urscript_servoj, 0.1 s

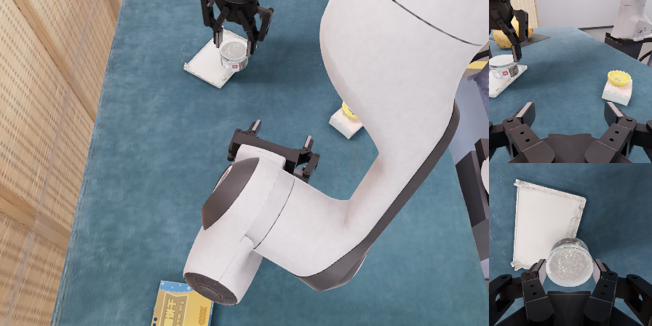R joints 5 26 19 -123 2 156 81, 543 10 75, 6 19 -98, -96 29 0, 57. L joints 3 39 18 -116 -56 88 118, 442 213 74, -27 -89 -37, -96 29 0, 85. Camera 484 579 665, 3 -46 -89, -100 -7 0
servoj([0.0836, 0.4617, 0.3279, -2.1455, 0.0382, 2.7162, 1.4121]) # right
rq_move(85) # right
servoj([0.0492, 0.6735, 0.3134, -2.0214, -0.9787, 1.5279, 2.0639]) # left
rq_move(1) # left

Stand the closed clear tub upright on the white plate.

servoj([0.0570, 0.4786, 0.3293, -2.1150, 0.0434, 2.6938, 1.3797]) # right
rq_move(205) # right
